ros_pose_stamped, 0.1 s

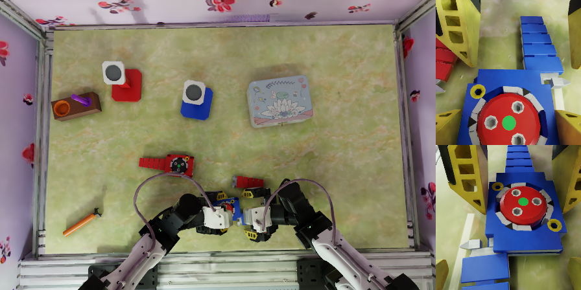R 176 -59 20, -5 81 -59, 100 7 1, 92. L 187 -1 23, 6 -81 -59, -100 -8 1, 66. Camera 307 20 862, 9 0 -100, -2 -100 0
right_pose: {position: {x: 0.1762, y: -0.0592, z: 0.0201}, orientation: {x: -0.608, y: -0.652, z: -0.312, w: 0.328}}
right_gripper: {position: 0.0924}
left_pose: {position: {x: 0.1870, y: -0.0008, z: 0.0230}, orientation: {x: 0.656, y: -0.604, z: 0.330, w: 0.311}}
left_gripper: {position: 0.0660}

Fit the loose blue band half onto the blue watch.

right_pose: {position: {x: 0.1748, y: -0.0583, z: 0.0161}, orientation: {x: -0.597, y: -0.662, z: -0.293, w: 0.346}}
right_gripper: {position: 0.0927}
left_pose: {position: {x: 0.1843, y: 0.0021, z: 0.0192}, orientation: {x: 0.662, y: -0.605, z: 0.319, w: 0.306}}
left_gripper: {position: 0.0516}
